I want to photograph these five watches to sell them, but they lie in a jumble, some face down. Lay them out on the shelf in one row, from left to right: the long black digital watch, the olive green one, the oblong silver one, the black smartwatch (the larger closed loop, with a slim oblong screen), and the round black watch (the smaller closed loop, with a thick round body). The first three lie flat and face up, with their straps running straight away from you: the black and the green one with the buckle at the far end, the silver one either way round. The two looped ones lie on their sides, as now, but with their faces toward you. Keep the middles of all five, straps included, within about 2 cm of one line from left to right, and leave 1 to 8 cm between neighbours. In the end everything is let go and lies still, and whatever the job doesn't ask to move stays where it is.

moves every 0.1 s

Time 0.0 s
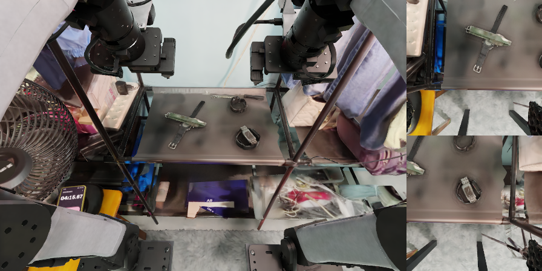C551 R536571342502589546600500495094 L468566343501587549600501497094

R489510508500495500493
R478519516500491500493
R463533528500482501489
R452540537501475501493
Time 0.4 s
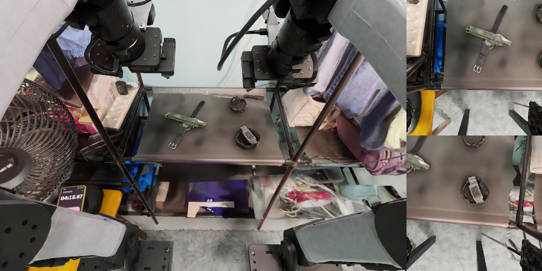C551 R530578345499590543600499505083 L468566343501587549600501497094

R446543543503469502489
R443541546505465503493
R441538547506462504489
R440538547506459505493
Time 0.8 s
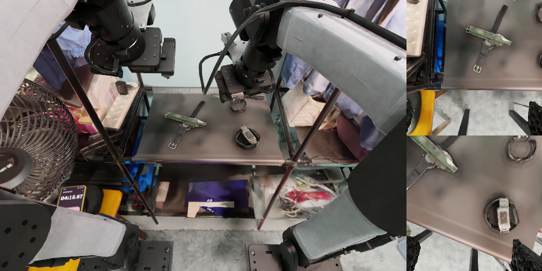C551 R515594357484591538593501536070 L468566343501587549600501497094

R438539545506457505489
R438540543506456505493
R437537542506457505489
R436530543508457506492
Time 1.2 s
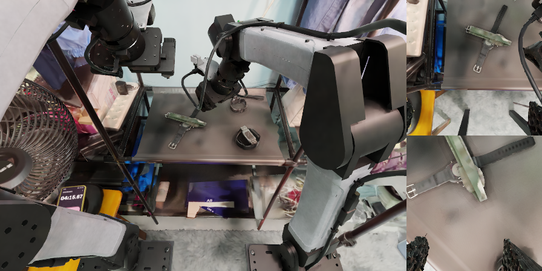C551 R499612369469592526572505569057 L468566343501587549600501497094

R438526542508460507489
R441527538507463507493
R448529531505469506495
R454530524504473505500
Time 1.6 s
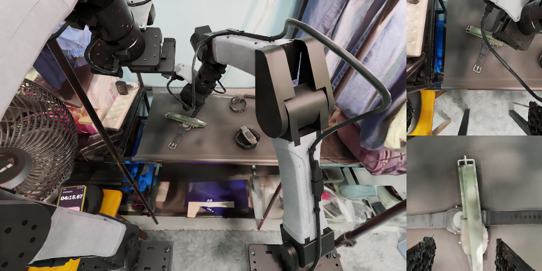C551 R484623382459589517546504588048 L468566343501587549600501497094

R467528514503481504500
R477525507502487504500
R486514502501492503500
R489506502501495503500
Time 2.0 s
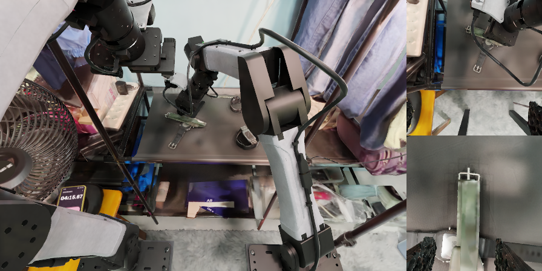C551 R479631384456589514536504593047 L468566343501587549600501497094

R490503501501496503500
R491502501501497503500
R491502500500497503500
R491503499499497503500
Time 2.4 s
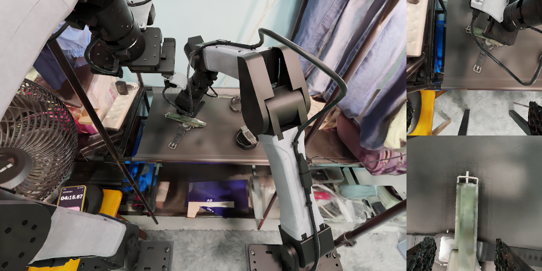C551 R478630385455588515536503593047 L468566343501587549600501497094

R493504498499498502500
R494502499
R496498501
R499497502
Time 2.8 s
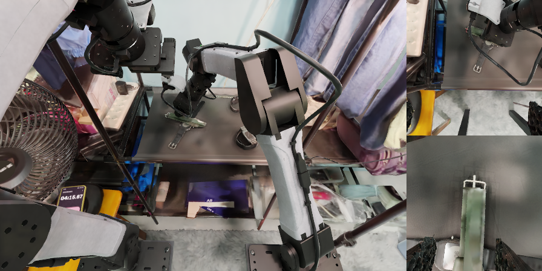C551 R476632384454588512534505594047 L468566343501587549600501497094

R500497502
R501498502
hold
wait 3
R499512503501500501500
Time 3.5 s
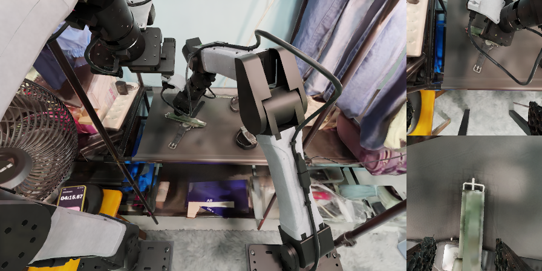C551 R476631384453587513534504594047 L468566343501587549600501497094

R496523506501500503500
R497531504
R500538498
R503532493
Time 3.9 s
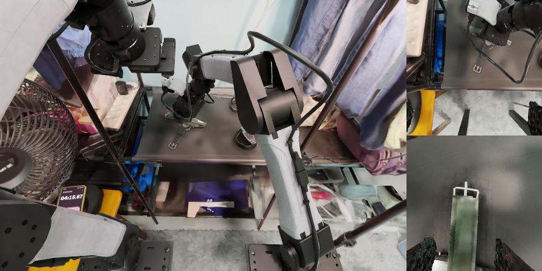C551 R475638386451586514533503594047 L468566343501587549600501497094

R504522493
R503513494500500500495
R502509495499500500495
R502506495499500500494
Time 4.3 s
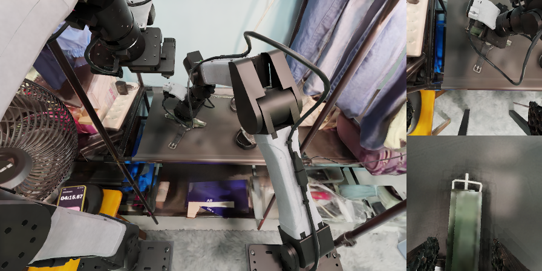C551 R475641386451586514533503594043 L468566343501587549600501497094

R503504496499500500494
R503505495499500500494
R503505494498500500494
R502504494498500500494
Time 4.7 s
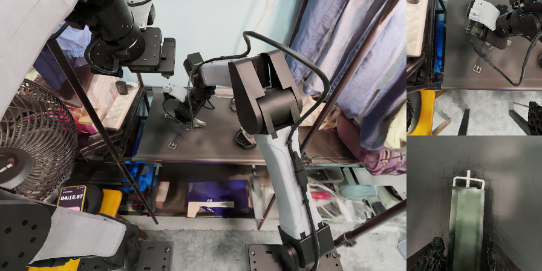C551 R475642385451586514533504594034 L468566343501587549600501497094

R501500497499500500494
R501499498500500500494
R501498499500500500494
R501497500500500500494
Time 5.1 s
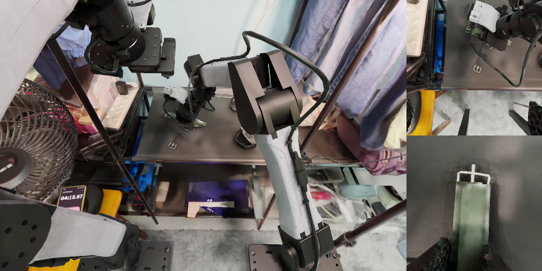C551 R475643384451586513533505594026 L468566343501587549600501497094

R500496501501500500494
R500496501501500500494
R500496501501500500494
R500496501501500500494
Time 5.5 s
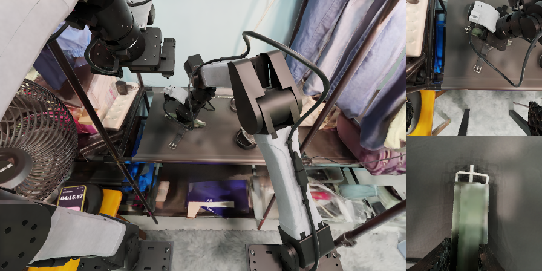C551 R475643384451586513533505594021 L468566343501587549600501497094

R500496501501500500495
R500496501501500500495
R501482501501500500507
R502468501
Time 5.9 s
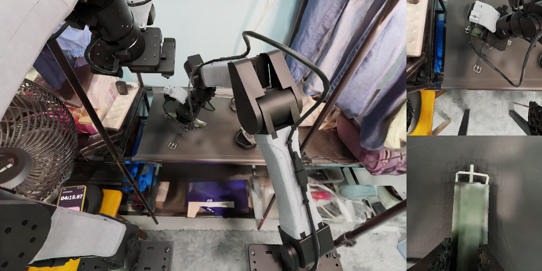C551 R475643384451586512532505594021 L468566343501587549600501497094

R503449501496506507500 L508511509500500488495
R503432503491511515500 L516522518499500477495
R506430503484519526500 L524530525499500463494
R509436502477525533500 L532525530503501452494
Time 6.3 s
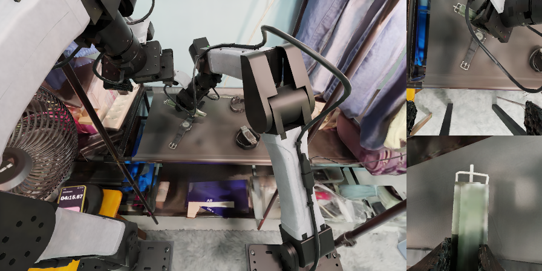C551 R476627385440579513540516590021 L469578347515589542598482502087

R511449498471527538500 L537516531507502446494
R509459496469528540500 L540507532509502443494
R507463498470527541500 L541499531511503444494
R507460503473526542500 L539494531512503445494
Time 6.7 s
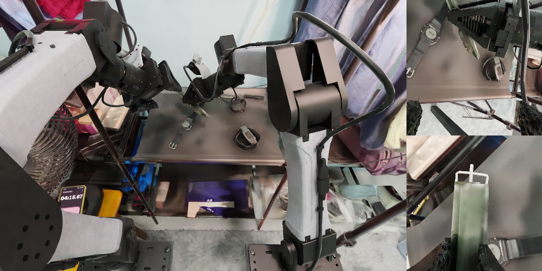C551 R482619383420559513552556564021 L477591354554572543577437509078

R509456509477525541500 L535491529512503450494
R512454512480524540500 L530488528511503453494
R514455514483522537500 L525486526511504459494
R515457514484521536500 L521488523510503464494
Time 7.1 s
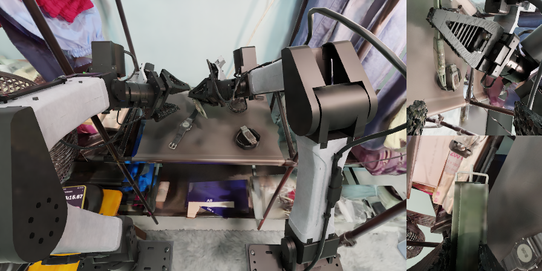C551 R487613383410535525542585532021 L485597361578543546543410510070

R519456514485522536500 L517486520510503470494
R524456513485523536500 L514485518510503473494
R530453513486523536500 L513485517510503476494
R535449514487523535500 L513488514509503478494
